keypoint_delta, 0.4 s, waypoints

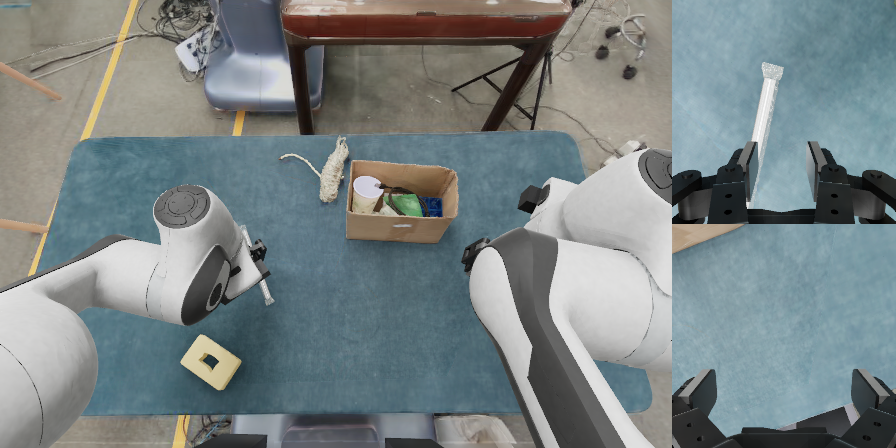R 256 577 144, -4 100 0, 92 4 -39, 85. L -198 742 199, -1 100 0, -81 -1 -59, 32. Camera 863, -1 92 39, 100 1 0

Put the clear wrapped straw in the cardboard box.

R518489460508502514505497487 L511541512493501505510500495
